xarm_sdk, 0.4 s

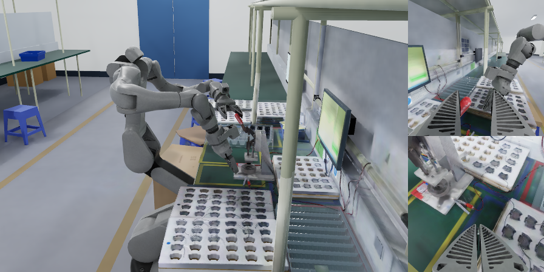R 523 -278 112, 41 23 -88, 52 -85 2, 5. L 504 -83 311, 34 -92 -17, -94 -34 -1, 70. Camera 539 -1765 818, -10 93 -34, 99 11 0
right.set_servo_cartesian([522.7, -277.8, 112.4, 179.0, -28.0, 31.7])
right.set_gripper_position(34)
left.set_servo_cartesian([504.3, -82.9, 310.9, -178.3, -80.0, -71.7])
left.set_gripper_position(495)

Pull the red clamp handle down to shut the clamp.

right.set_servo_cartesian([553.4, -323.3, 114.9, 179.3, -30.7, 24.5])
right.set_gripper_position(18)
left.set_servo_cartesian([477.6, -83.3, 286.5, -180.3, -80.0, -69.8])
left.set_gripper_position(493)
